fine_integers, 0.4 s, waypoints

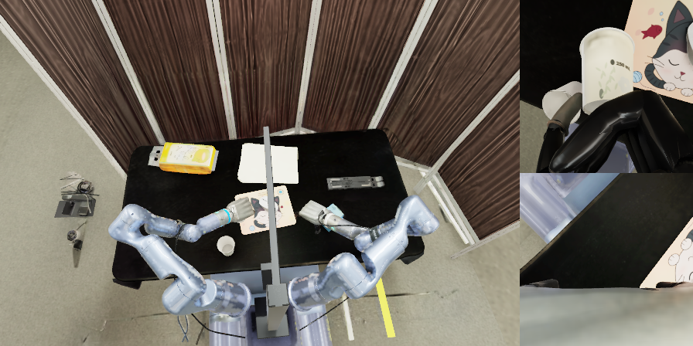R 290 -182 147, -25 24 -94, 69 72 0, 90, tips -22 74 136, -33 149 141, -31 78 86, -48 80 77, -59 83 58. L 343 99 163, 1 15 -99, 38 -92 -14, 54, tips 9 91 122, 28 139 142, 27 83 82, 38 88 64, 54 84 56. Camera -151 17 1374, 50 -1 -87, -7 -100 -2
29027,-18214,14671,-10467,-26016,-1875,8997,-2201,7395,13575,-3290,14899,14105,-3075,7767,8609,-4758,7959,7737,-5856,8262,5755,34273,9946,16346,-29390,-5782,-571,5421,865,9062,12209,2769,13923,14205,2702,8342,8245,3782,8769,6365,5448,8376,5558

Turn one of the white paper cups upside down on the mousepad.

29027,-18215,14671,-10468,-26013,-1871,8738,-2205,7371,13587,-3288,14922,14100,-3075,7767,8609,-4758,7959,7737,-5856,8262,5755,27916,-163,14006,-30577,-5542,6541,5046,877,9027,12247,2767,13940,14206,2702,8342,8245,3782,8769,6365,5447,8376,5556
